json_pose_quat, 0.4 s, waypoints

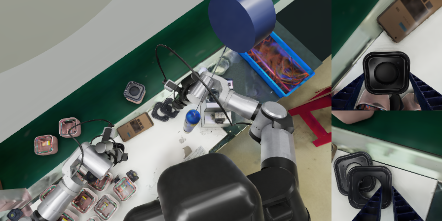R 449 -130 17, 23 32 -92, 62 -78 -12, 21. L 303 211 71, 20 -9 -98, -45 -89 -1, 88. Camera 138 25 1112, 25 -9 -96, -33 -95 0
{"right": {"position": [0.449, -0.130, 0.017], "rotation": [0.120, -0.928, -0.310, -0.165], "gripper": 0.021}, "left": {"position": [0.303, 0.211, 0.071], "rotation": [0.022, 0.966, -0.233, 0.107], "gripper": 0.088}}

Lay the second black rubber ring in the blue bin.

{"right": {"rotation": [0.120, -0.929, -0.310, -0.165], "gripper": 0.000}, "left": {"position": [0.310, 0.193, 0.070], "rotation": [0.038, 0.926, -0.360, 0.103], "gripper": 0.047}}
